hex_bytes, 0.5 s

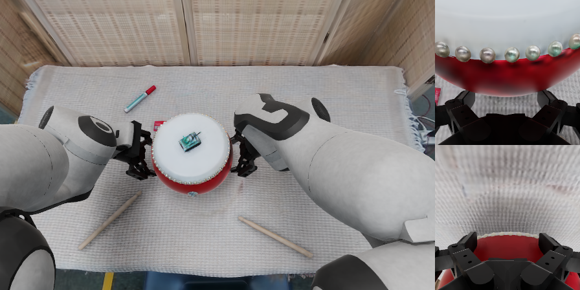R 35 796 303, -57 82 -1, 3 1 -100, 85. L -197 800 295, 56 83 2, 3 0 -100, 85. Camera 871, -1 92 39, 100 1 0

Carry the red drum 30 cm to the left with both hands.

7C77FE7BE80080080000082E7FE7B5800800800000
